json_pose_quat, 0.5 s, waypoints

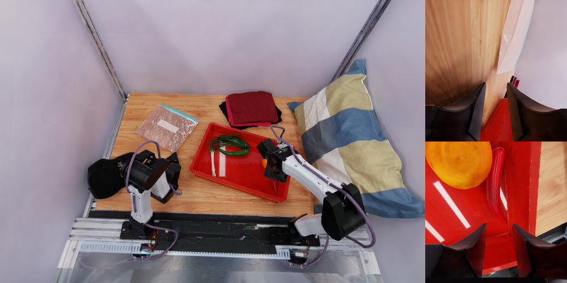R 227 -241 87, 31 -32 -89, -38 -90 19, 38. L 343 227 23, 89 28 -37, 35 12 93, 32. Camera -166 32 995, 53 1 -85, 3 -100 1
{"right": {"position": [0.227, -0.241, 0.087], "rotation": [0.135, 0.958, -0.173, 0.186], "gripper": 0.038}, "left": {"position": [0.343, 0.227, 0.023], "rotation": [0.332, 0.486, 0.669, 0.454], "gripper": 0.032}}

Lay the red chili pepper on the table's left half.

{"right": {"position": [0.254, -0.253, 0.028], "rotation": [0.125, 0.957, -0.177, 0.191]}, "left": {"position": [0.380, 0.234, 0.022], "rotation": [0.329, 0.494, 0.669, 0.449], "gripper": 0.033}}
